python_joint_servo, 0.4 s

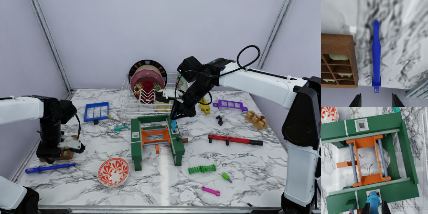R joints 41 113 105 -60 -21 -42, 306 -49 193, 4 51 -86, 100 -4 2, 13. L joints -12 83 50 -65 -17 65, 199 410 79, -6 31 -95, -98 -21 -1, 38. Camera -186 11 652, 77 -1 -64, 0 -100 2
right.servo_j([0.721, 1.969, 1.840, -1.044, -0.360, -0.731])
right.gripper.move(0.013)
left.servo_j([-0.204, 1.445, 0.871, -1.136, -0.293, 1.141])
left.gripper.move(0.038)

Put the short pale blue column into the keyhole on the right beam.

right.servo_j([0.693, 2.046, 1.921, -1.149, -0.417, -0.913])
right.gripper.move(0.000)
